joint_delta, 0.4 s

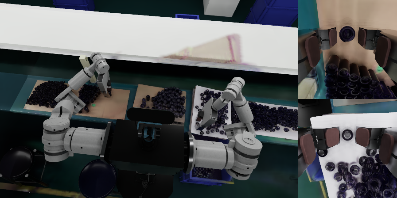R joints 143 -65 58 109 -115 128 -26, 318 -342 90, 2 11 -99, 99 -17 0, 21. L joints -132 -70 135 -97 -45 112 39, 530 378 30, 1 -1 -100, -100 0 -1, 53. Camera -184 -2 1309, 48 3 -88, 10 -99 2

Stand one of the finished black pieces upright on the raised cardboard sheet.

R492502500501494495494501 L468498489491474537486502
